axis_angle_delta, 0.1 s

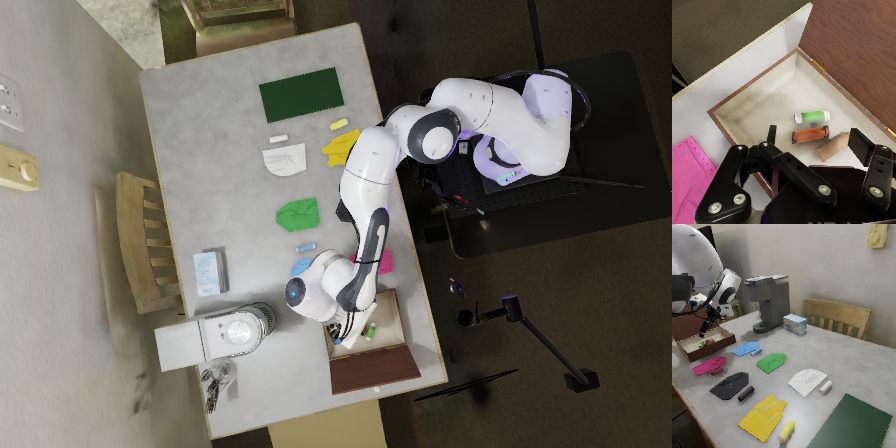R 534 399 84, -43 42 -80, 71 71 -1, 82. Camera 574 223 1414, -2 -10 -99, -97 23 0

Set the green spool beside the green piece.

position: -0.1 0.8 -1.3; rotation: 0.72 0.32 0.62 3.9; gripper: 7.7
